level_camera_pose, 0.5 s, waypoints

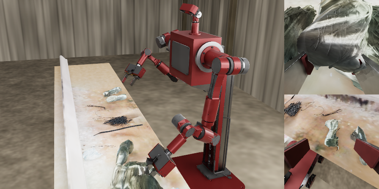R -110 730 2268, -53 70 -47, -67 -1 74, 92. L 11 836 1208, -69 70 -19, -27 0 96, 46. Camera 855, 0 34 94, 100 0 0
R472683817447570453433499574092 L503709552431570481473500596046

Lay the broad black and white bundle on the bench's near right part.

R472682817448571452433501574092 L503698552431570481474500597000
